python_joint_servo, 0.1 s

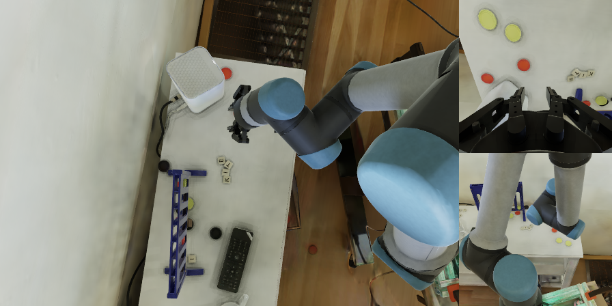R joints -235 -61 140 -182 -78 139, 401 -254 96, 30 -7 -95, 22 98 0, 40. Camera 440 -107 1088, -1 -6 -100, -98 18 0
arm.servo_j([-4.105, -1.071, 2.437, -3.170, -1.365, 2.421])
arm.gripper.move(0.040)

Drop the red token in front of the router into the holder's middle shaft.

arm.servo_j([-4.069, -0.999, 2.283, -2.895, -1.536, 2.424])
